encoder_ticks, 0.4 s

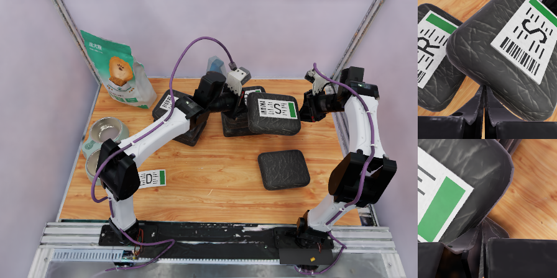R joints -13 98 95 -65 -43 -37, 371 -291 218, 42 60 -68, 61 -74 -28, 0. L joints -42 107 98 -16 17 -7, 373 -100 258, 45 -80 -40, -79 -57 24, 0. Camera -156 6 947, 51 2 -86, 2 -100 -1
1897,3160,3130,1304,1555,1628,0,1572,3266,3167,1866,2244,1963,0

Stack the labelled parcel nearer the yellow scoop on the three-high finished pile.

1983,3233,3228,1394,1567,1759,0,1642,3354,3286,1794,2407,2040,0
